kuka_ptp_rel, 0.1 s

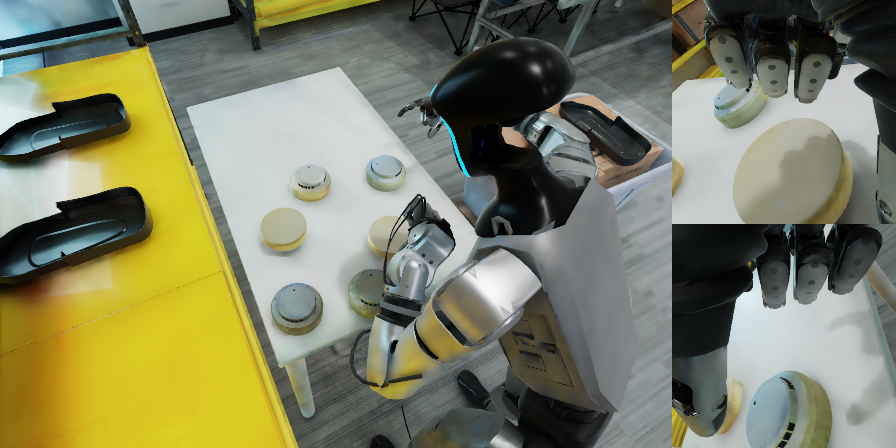R joints -34 -79 -12 27 29 -4 40, 319 -280 81, 14 84 -52, -96 24 12, 82, tips -18 -50 140, -19 -155 136, 1 -81 89, 15 -83 88, 31 -86 81. L joints -50 21 -38 -43 80 -26 -58, 160 -38 48, 31 9 -95, 23 -97 -2, 85, tips -19 52 140, -20 158 132, 2 85 88, 16 85 86, 31 91 82. Camera -4 389 660, 39 -46 -79, -76 -65 0

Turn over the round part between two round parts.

R: GRIP(82.6)
L: PTP_REL {A1 0.67, A2 -0.05, A3 -0.51, A4 1.54, A5 2.13, A6 -0.14, A7 2.50}
